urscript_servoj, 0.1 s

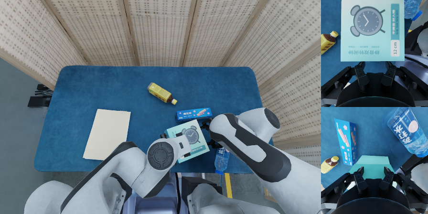R joints 4 -22 -10 -170 28 141 -8, 298 -222 139, -3 36 -93, -91 -40 -12, 67. L joints -24 -21 -38 -168 -28 160 -14, 225 -49 150, 14 -13 -98, -91 -40 -8, 66. Camera 163 -1 857, 36 1 -93, 6 -100 1
servoj([0.0671, -0.3874, -0.1792, -2.9706, 0.4861, 2.4594, -0.1464]) # right
rq_move(55) # right
servoj([-0.4193, -0.3710, -0.6547, -2.9353, -0.4836, 2.7876, -0.2410]) # left
rq_move(56) # left

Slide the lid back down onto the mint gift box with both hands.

servoj([0.1197, -0.3043, -0.1227, -2.9097, 0.4964, 2.4047, -0.0645]) # right
servoj([-0.4481, -0.2847, -0.5972, -2.9196, -0.5552, 2.9039, -0.1465]) # left
rq_move(55) # left
